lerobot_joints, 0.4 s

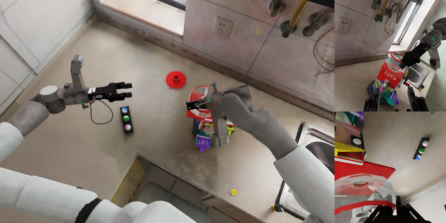R joints 118 12 -106 -76 -36 -56 14, 455 123 285, 17 53 -83, -73 63 26, 6. L joints -36 113 62 -105 -116 -4 -64, 383 337 317, 58 -82 0, -72 -51 47, 52. Camera 99 26 1024, 36 19 -91, 47 -88 0
{"right_j1.pos": 117.8, "right_j2.pos": 11.9, "right_j3.pos": -106.3, "right_j4.pos": -75.6, "right_j5.pos": -35.9, "right_j6.pos": -56.3, "right_j7.pos": 14.2, "right_grip.pos": 8, "left_j1.pos": -35.6, "left_j2.pos": 112.9, "left_j3.pos": 62.4, "left_j4.pos": -104.9, "left_j5.pos": -115.6, "left_j6.pos": -3.6, "left_j7.pos": -64.0, "left_grip.pos": 75}

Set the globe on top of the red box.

{"right_j1.pos": 119.6, "right_j2.pos": 13.8, "right_j3.pos": -109.4, "right_j4.pos": -76.4, "right_j5.pos": -38.0, "right_j6.pos": -56.2, "right_j7.pos": 9.8, "right_grip.pos": 0, "left_j1.pos": -35.6, "left_j2.pos": 112.9, "left_j3.pos": 62.4, "left_j4.pos": -104.9, "left_j5.pos": -115.6, "left_j6.pos": -3.6, "left_j7.pos": -64.0, "left_grip.pos": 75}
